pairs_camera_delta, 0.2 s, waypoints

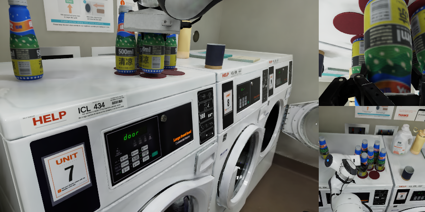R -16 -220 683, 2 32 95, -100 -7 4, 61. Camera 145, 5 -94 -33

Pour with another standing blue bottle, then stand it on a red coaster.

position x=+0 y=+7 z=+7 rotation rx=+0.8 ry=+0.2 rz=-0.8 grip=-40
